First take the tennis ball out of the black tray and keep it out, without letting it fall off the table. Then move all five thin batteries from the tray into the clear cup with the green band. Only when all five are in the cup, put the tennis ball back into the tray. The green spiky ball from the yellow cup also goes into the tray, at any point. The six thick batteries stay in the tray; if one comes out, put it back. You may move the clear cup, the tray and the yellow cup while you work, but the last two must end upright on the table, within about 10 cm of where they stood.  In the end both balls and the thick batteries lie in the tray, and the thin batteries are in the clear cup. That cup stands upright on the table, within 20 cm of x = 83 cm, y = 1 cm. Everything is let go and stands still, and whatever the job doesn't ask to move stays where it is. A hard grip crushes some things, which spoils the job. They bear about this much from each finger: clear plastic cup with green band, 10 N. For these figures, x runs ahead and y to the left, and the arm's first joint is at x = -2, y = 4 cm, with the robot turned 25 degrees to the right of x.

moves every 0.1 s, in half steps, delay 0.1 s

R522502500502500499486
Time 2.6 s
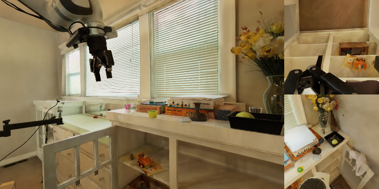C502 R462491395515599503430508571089e376412301

R544504498503500496486
R586508497504498496489
R620510494505496493500
R657512491504496491500
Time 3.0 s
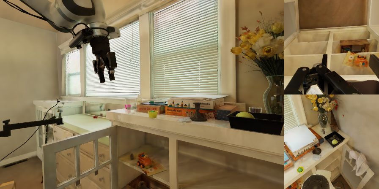C502 R469492395517598506431507572074e379412303

R678514493504496491500
R689514497506496490500
R692514500505494488500
R695514501505494488500
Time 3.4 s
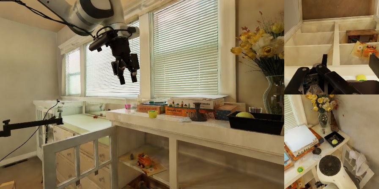C502 R494495393521597511431507572074e390411310

R695512501505494488500
R696512502505494488500
R696512502505494488500
R695512505506494490500
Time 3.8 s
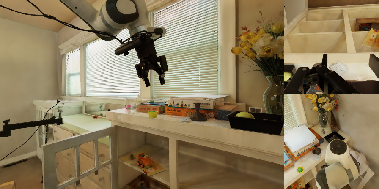C502 R521498391527595515430509571074e405412318

R694512508509494491500
R697512509509494491500
R699512510511494490500
R701512509510494488500
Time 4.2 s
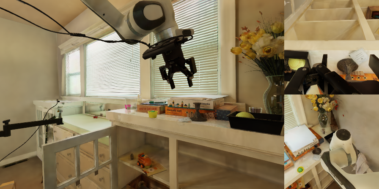C502 R547500390532593519430509571074e422419325

R701512509510494488500
R697512509510494488500
R691510510510492488500
R672508512509492491500
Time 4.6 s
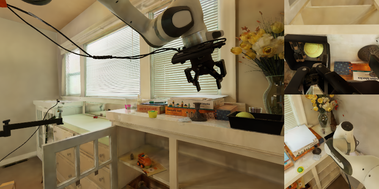C502 R574503389537590523430511570074e439430330

R652508513508492494500
R623504514507494496500
R601500514507494496500
R579496514507494496500
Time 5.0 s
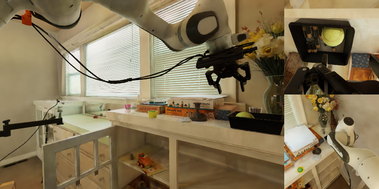C502 R592505388540588525430512570074e453444333

R560492512505494497500
R538490510504494500500
R522490509504494500500
R513490507504494500500
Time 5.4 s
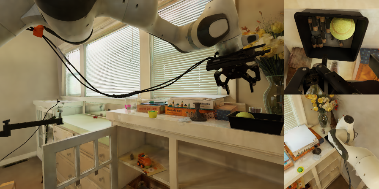C502 R599506389541587527429512570074e459453334

R505490506
R502490504
R502492504
R501494502
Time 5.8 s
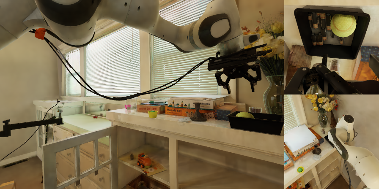C502 R600505390541587528428511569074e460455334

hold
hold
hold
hold
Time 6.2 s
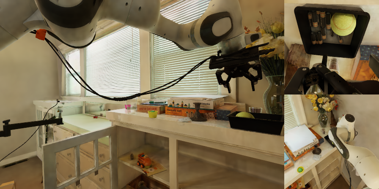C502 R600505390540587529428510568074e460456334

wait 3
R498518492501502502500
R498538487504502504500
R495570478510504506500
R496596470514504506500
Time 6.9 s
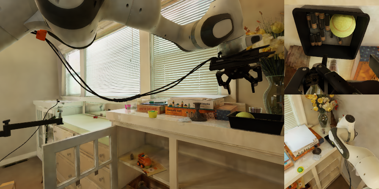C502 R600508389538587531428507569074e461457333

R501604475513504504500
R503604483511504504500
R509588500507502501500
R513574513
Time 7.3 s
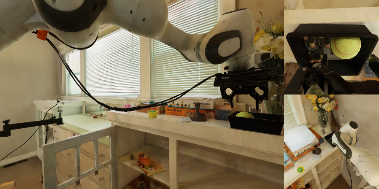C502 R600524386535587535428500570074e463459331

R519558520
R525546523
R528532520502502495500
R526526516502502495500
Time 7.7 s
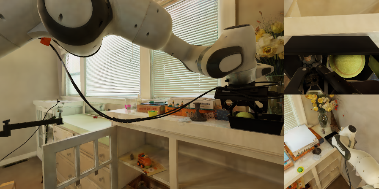C502 R601533388534587537428499570074e465465331

R521516514
R514508511
R509500509
R506498508
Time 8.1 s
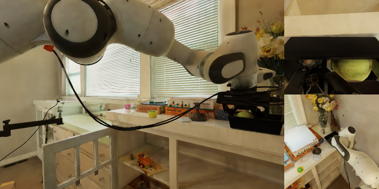C502 R603535389535586537428499570074e466469332

R504498507
R503500505
R502502504499502498460
R503502501497502499460
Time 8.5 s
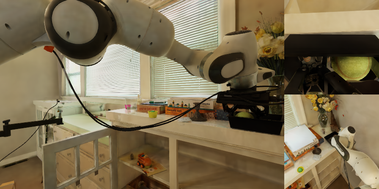C502 R603534390535586538428499569072e466470332

R504502500497502499460
R504502498497502499460
R503502496497502499460
R502502495497502499460
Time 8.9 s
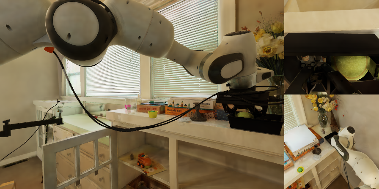C502 R604534390535586538428499569064e467470332

R502502495
R502502495
R502502495
R502502495
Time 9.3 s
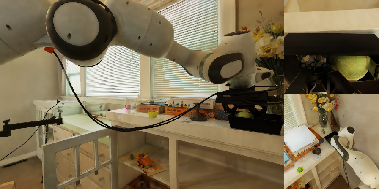C502 R604534390536586537428500570064e466470332

R502502495
R500502496
hold
hold
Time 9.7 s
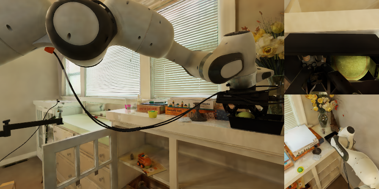C502 R604534389536586536429501570064e466469332

hold
R495480498
R492456497
R482418500
R473382505
R437370530495496507490
R398376556489494514490
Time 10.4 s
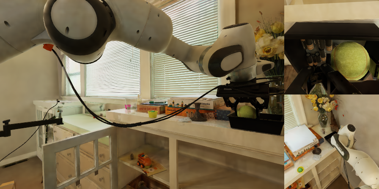C502 R604523390539585536429502571064e464465333

R365396583486492521490
R346414599482490522490
R337430604482490522490
R337440600482492522490
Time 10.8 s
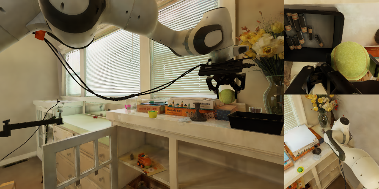C502 R588509406531590532426502567064e457454338

R338456597485494519490
R343466597487494515490
R359506602492496511490
R373540608494498510490
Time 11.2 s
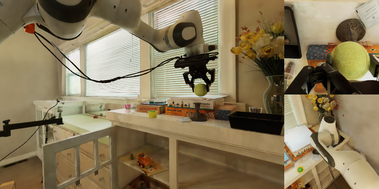C502 R567504425525593528424501565064e450447344

R401574610496498506490
R425594614
R449602599
R466602589
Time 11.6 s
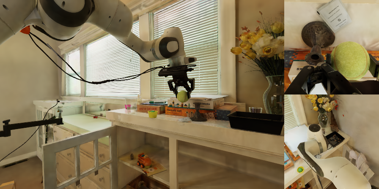C502 R554517442522594526424500565064e446448351

R482592563
R491578545
R500552527
R503534519
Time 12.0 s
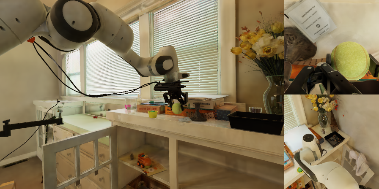C502 R551533449522594526424500565064e447454355

R503516514
R502506513
R499502512
R499502512
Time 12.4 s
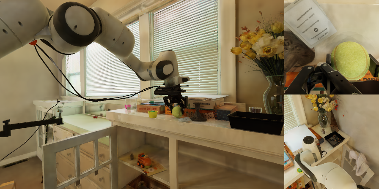C502 R551535450522594526424500565064e447456356

R499502512
R499502512
R499502512
R499502512
R498502510
R499502507
R498502505
R497502504
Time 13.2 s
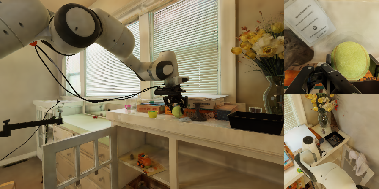C502 R552535451523594526423500564064e447456357

R496502502500500500523
R496502502499500503523
R496502502499500503523
R498500501500500500517
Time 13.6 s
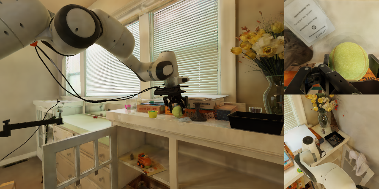C502 R551537451522594526423500564079e448457357

R498494496500500500508
R500488496
R499488494
R499490494
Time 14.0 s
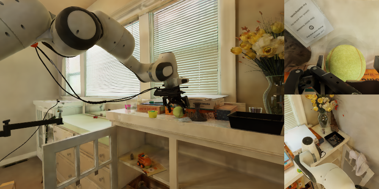C502 R552537452523594526423500564087e448457357

R498494492
R496496493
R496496493
R495498494
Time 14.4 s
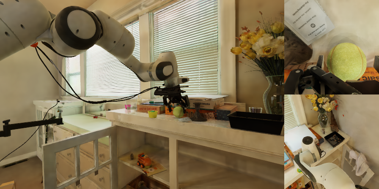C502 R552536452523594526424501564087e448457357

R495500494
R493502495
R493504495
R496502496
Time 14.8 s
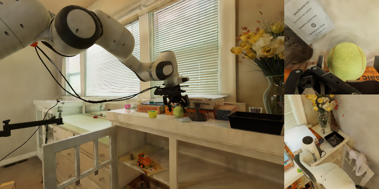C502 R552536451523594526424501564087e448457357

R496502497
hold
hold
hold
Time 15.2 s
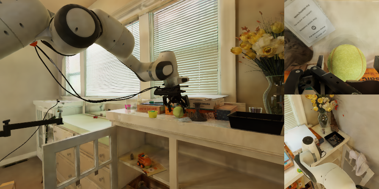C502 R551536451523594526424501565087e447456357

hold
R496478497
R492454493
R487426487
R481404480
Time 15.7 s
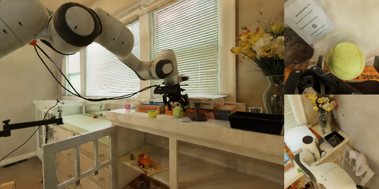C502 R551531450523594526424501565087e446454356

R496402457
R514408435
R548432400
R576454375498498501500
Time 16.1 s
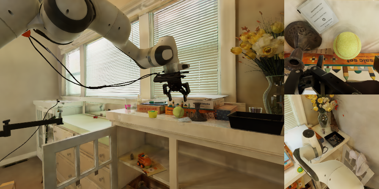C502 R553516442524594525425501566087e445447351

R596480365495498494460
R606494364489500487460
R606510377482500478460
R607516388476500470460
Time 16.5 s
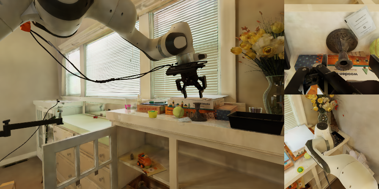C502 R569513418528594519427508567065e448445345

R599520412474500466465
R590524430476500465474
R577522452480500470483
R564520468482500473493
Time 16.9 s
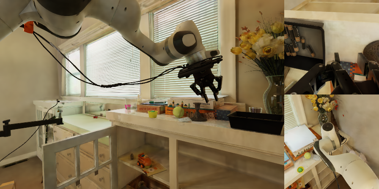C502 R581515403541591507430526566029e449445343

R550516484487500478500
R540510495491500482500
R530506505496500487500
R524504512498500487500
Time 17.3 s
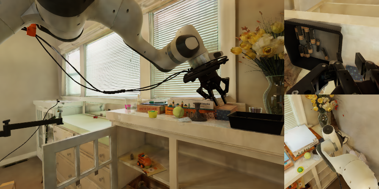C502 R586517398546589502432534565030e450446343

R519502515499500489500
R517504516500500491500
R515504517498500492500
R515504517498498492500
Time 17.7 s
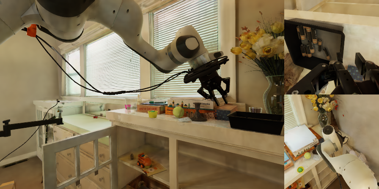C502 R586516399548588501433536565030e450447344

R514504515499498494500
R513504512
R512500505
R510496502
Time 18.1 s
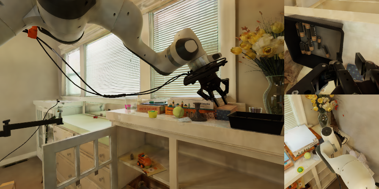C502 R587518400550587501433537564030e450448345

R507496501
R503496501
hold
hold
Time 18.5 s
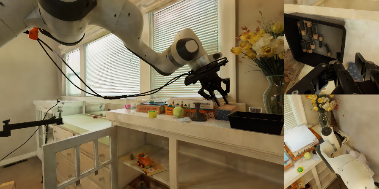C502 R588517401551586502434538564030e450448345

hold
hold
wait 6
R510520497
R523540497
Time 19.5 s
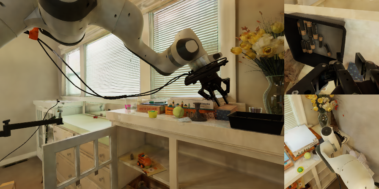C502 R588517400550586501433538564030e451450345

R538562499
R547576501
R550574506
R550566511
